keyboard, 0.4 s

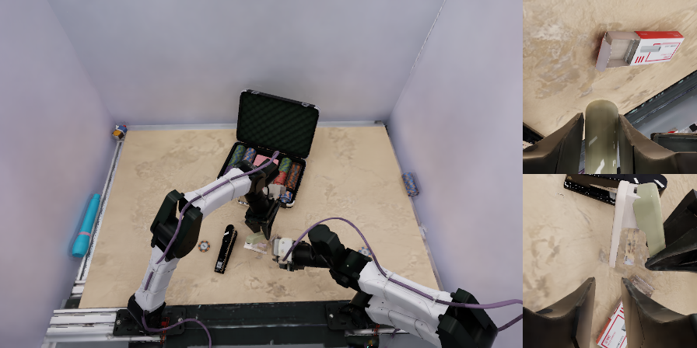R 49 897 307, -86 47 20, 7 -29 96, 24. L 14 927 386, 32 91 -26, 84 -40 -37, 28. Camera 1000, 0 83 55, 100 -1 0

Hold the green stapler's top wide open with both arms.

R> a10 f9 w2 l1 x1 L> a3 f6 s2 k2 q2 j1 x28
